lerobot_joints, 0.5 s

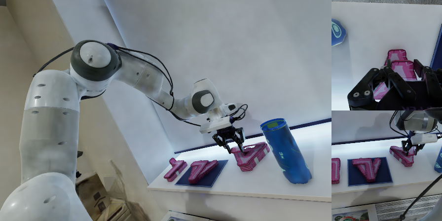R joints -6 27 0 -112 0 140 -16, 620 -58 105, 0 0 -100, -15 99 0, 51. Camera 39 -464 421, 63 78 -2, 69 -57 -45
{"j1.pos": -5.6, "j2.pos": 26.8, "j3.pos": 0.3, "j4.pos": -112.0, "j5.pos": 0.2, "j6.pos": 139.6, "j7.pos": -15.5, "grip.pos": 58}

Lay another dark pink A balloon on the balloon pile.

{"j1.pos": -4.5, "j2.pos": 28.6, "j3.pos": 0.3, "j4.pos": -96.0, "j5.pos": 0.1, "j6.pos": 125.3, "j7.pos": -14.1, "grip.pos": 12}
